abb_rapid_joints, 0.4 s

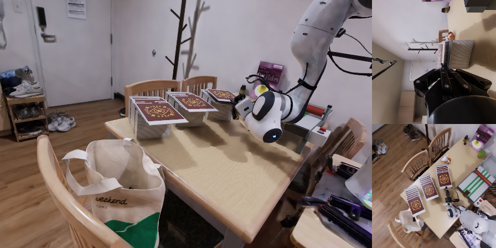R joints 9 31 5 -139 -132 95 82, 599 -49 158, 83 -56 0, 0 0 -100, 4. Camera 152 821 439, 58 -70 -42, -71 -68 15
MoveAbsJ [9.0,30.8,4.9,-139.1,-132.3,95.0,82.3], vmax, fine, tool0;
g_MoveTo 3.6;

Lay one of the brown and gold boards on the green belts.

MoveAbsJ [9.1,29.9,5.3,-140.0,-131.2,94.9,81.8], vmax, fine, tool0;
g_MoveTo 0.0;
